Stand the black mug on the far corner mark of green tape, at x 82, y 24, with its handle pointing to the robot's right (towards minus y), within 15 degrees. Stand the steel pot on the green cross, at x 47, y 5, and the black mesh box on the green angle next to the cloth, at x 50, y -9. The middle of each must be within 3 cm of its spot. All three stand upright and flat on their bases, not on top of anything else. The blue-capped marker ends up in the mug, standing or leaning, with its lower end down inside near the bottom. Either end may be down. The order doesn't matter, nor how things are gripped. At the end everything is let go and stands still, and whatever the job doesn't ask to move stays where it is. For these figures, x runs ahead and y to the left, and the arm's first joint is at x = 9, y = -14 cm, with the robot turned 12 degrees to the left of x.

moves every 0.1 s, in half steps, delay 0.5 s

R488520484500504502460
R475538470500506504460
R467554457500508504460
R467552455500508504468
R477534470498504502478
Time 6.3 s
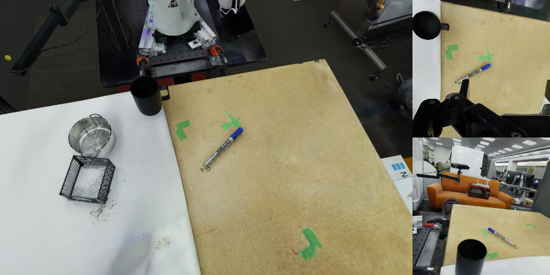C563 R486572369524597502590477536088e457509486

R477536472500504504488
R473542467500506504500
R467552457500508504500
R469552455500508504500
R469548459500508504500
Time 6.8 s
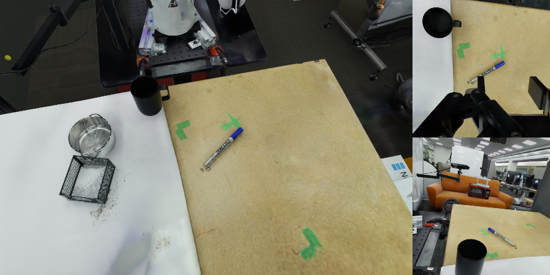C563 R480582361521598501593480530051e459505479

R469548459500508504500
R467550457500508504500
R467550457500506506500
R467548457500506506500
R467548457500508504500
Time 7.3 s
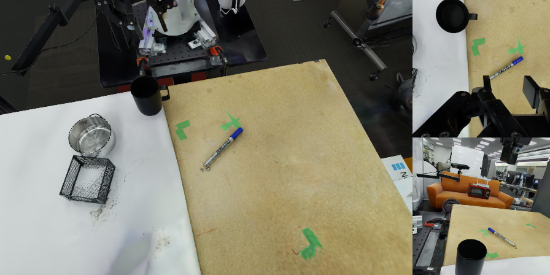C563 R473594352518598500595483524044e462501469

R467548457500508504500
R469548459500506502500
R471548457500506504500
R469548457500508504500
R469548457500508504500
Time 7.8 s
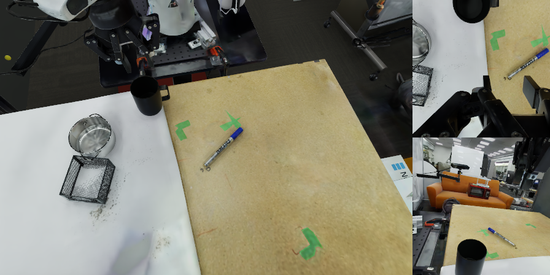C563 R465607341514599499598487517044e464498454

R469550457500508502500
R469550457500508502500
R469548457502508504500
R469548457502506504500
R469548455500506504500
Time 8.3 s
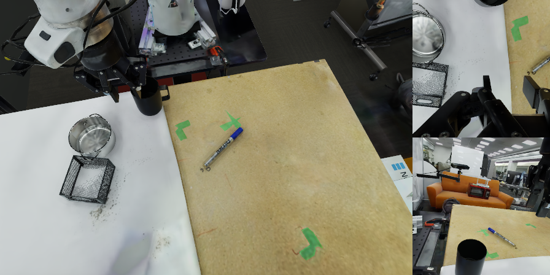C563 R456619331510600498599490510044e467498436

R469550457500508504500
R469550459500508504500
R471548457502508502500
R469548457500508502500
R471546457500506502500
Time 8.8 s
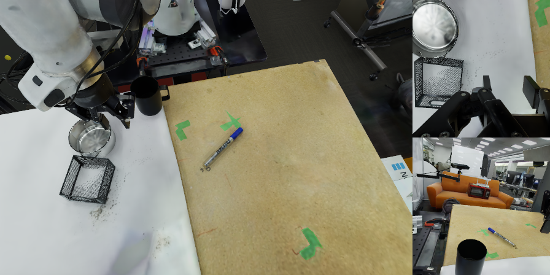C563 R448632321506600499600494503044e470502418

R477540464500504504500
R481532472502504502500
R488520480
R488516484500504500500
R490514486
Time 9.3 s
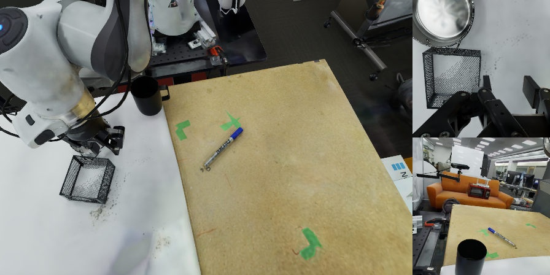C563 R440645310503600499600497495044e471510402

R492516486500502502500
R494514488
R494510490500502500500
R492510490
R492512490500502500500
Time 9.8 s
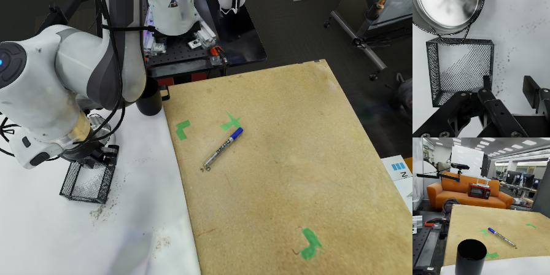C563 R436652305501600500600499492044e471517393

R496512490
R500506494
hold
hold
hold
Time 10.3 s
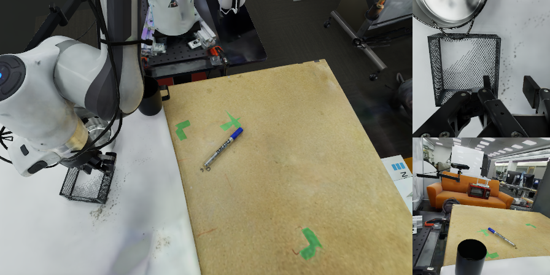C563 R433655302500600500600500490044e471519390

hold
R498524498500502500500
R496548498
R494558498
R498546496
R502524498
R500518498
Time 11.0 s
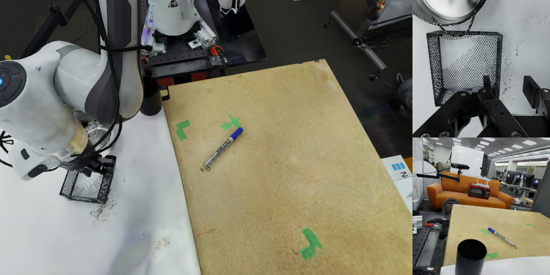C563 R433656301500600500599500490044e471521388

R498516500
R498514498
R500508498500500500460
R500504498500500500460
R500502500500500500460
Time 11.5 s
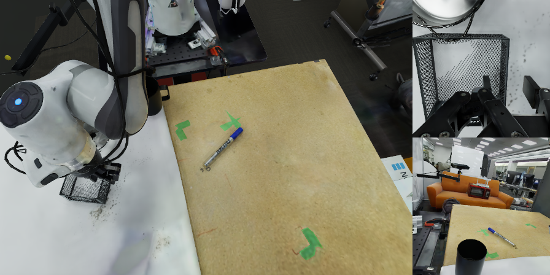C563 R433667301500600500599500489044e470526384

R500502500500500500469
R500502500500500500479
R500502500500500500489
R500492500
R500484500
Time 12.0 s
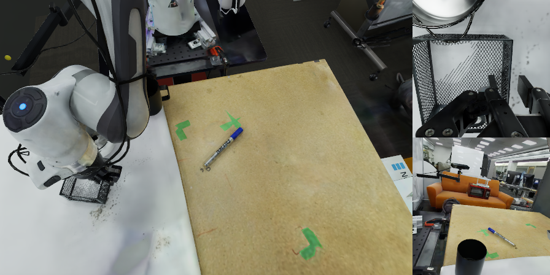C563 R433669301500600500599500489026e470528382

R500464500
R500448504
R500436506
R502436506
R500464504
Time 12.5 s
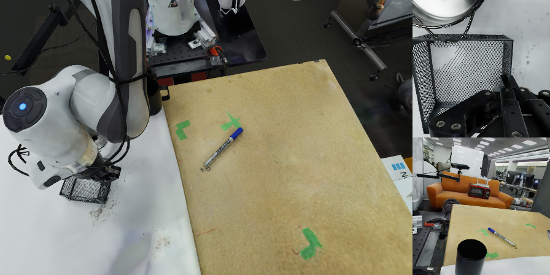C563 R433669301500600500599500489003e470527383

R500490504
R498506504
hold
R500494500
hold
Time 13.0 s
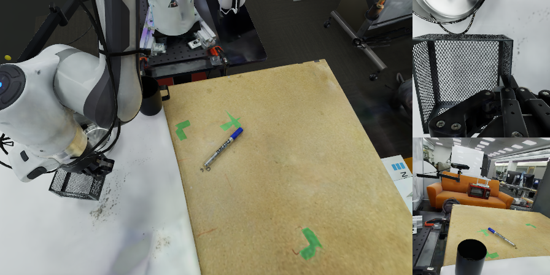C563 R433656300501600499599499489003e470521388

hold
hold
hold
hold
R518484510500512500497
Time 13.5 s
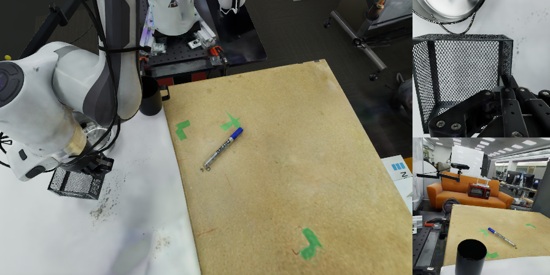C563 R433656301500600500599500489003e471521389

R534468521500526500497
R555470531500532500497
R559486535502532502497
R557506537502532502497
R555506533498532502497
R557504535498532500497
R557504535498534500497
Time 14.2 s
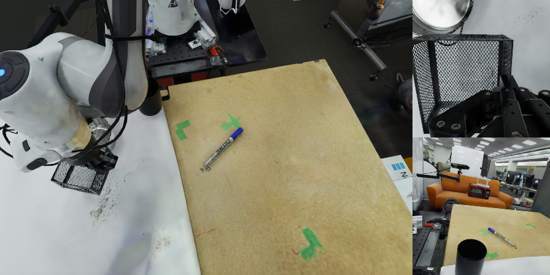C563 R437652303500600500597499476003e473518392

R559508533500534500497
R559508531498532500497
R557506533498532500497
R557504533498532500497
R557508535500532500497
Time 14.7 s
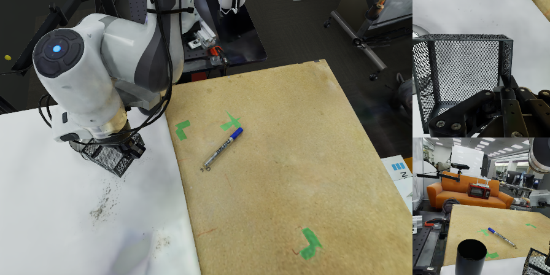C563 R453652313500600501585500448003e479512400

R557510533500534502497
R555514531500534502497
R557514531498532500497
R553522529498532500497
R545526527498530500497
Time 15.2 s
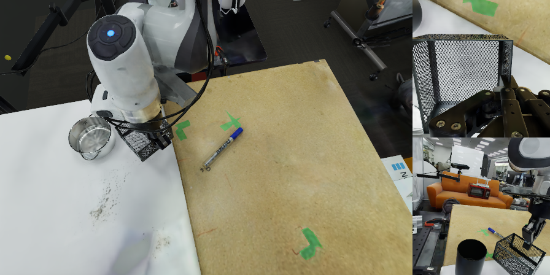C563 R469654322500600501565500424003e483509406

R530522515500518500497
R516526504500514500497
R506530500500516500498
R508532500498514500497
R510526500498508500498
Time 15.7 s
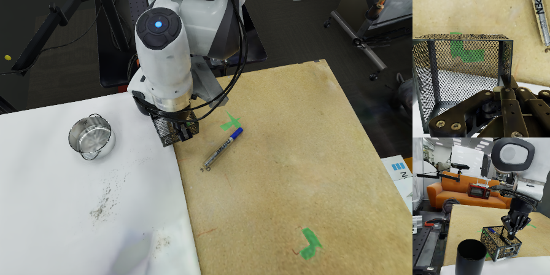C563 R483658330500600501539501408003e488508409

R504518498
R500514496
R498516494
R500516496
R500514498
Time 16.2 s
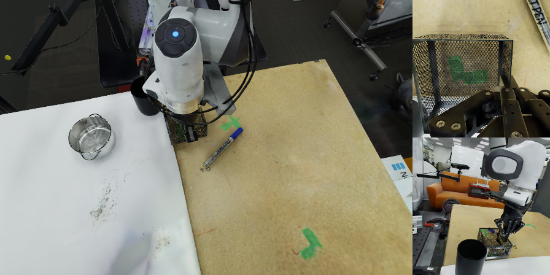C563 R487665333499600501527501404003e493511406

R500514496
R502510496500500500540
R500508496500500500540
R500504496500500500540
R500502498500500500530
